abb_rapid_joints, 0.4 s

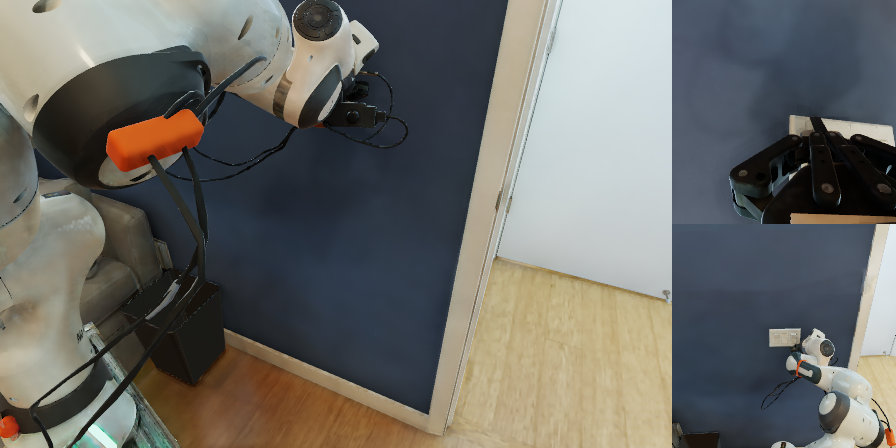R joints 97 -40 -90 -128 -23 173 -27, 679 87 359, 65 49 -58, -60 80 -1, 0. Camera 21 -540 636, 59 58 -55, 70 -72 -1
MoveAbsJ [96.9,-40.0,-90.5,-128.2,-22.6,172.9,-26.5], vmax, fine, tool0;
g_MoveTo 0.3;

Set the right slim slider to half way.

MoveAbsJ [97.1,-40.3,-90.4,-127.8,-22.2,172.4,-26.7], vmax, fine, tool0;
g_MoveTo 0.4;
